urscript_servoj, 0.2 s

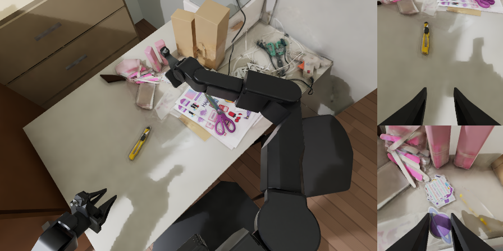R joints -79 48 73 -86 -76 -30 63, 715 -307 61, 60 5 -80, 9 -100 1, 29. L joints 76 -64 -72 124 89 -9 -46, 469 129 97, 30 -73 -61, -93 -37 0, 38. Torso joints 220. Base. Camera 260 -96 722, 34 -17 -92, -62 -78 -9
servoj([-1.3747, 0.8449, 1.2669, -1.5021, -1.3302, -0.5294, 1.0983]) # right
rq_move(182) # right
servoj([1.3235, -1.1234, -1.2530, 2.1696, 1.5567, -0.1598, -0.8006]) # left
rq_move(158) # left
set_torso([0.220])
set_base([0.000, 0.000, 0.0000])

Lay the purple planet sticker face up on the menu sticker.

servoj([-1.3730, 0.8333, 1.2669, -1.4780, -1.3290, -0.5186, 1.0903]) # right
rq_move(193) # right
rq_move(157) # left
set_base([0.000, 0.000, -0.0005])
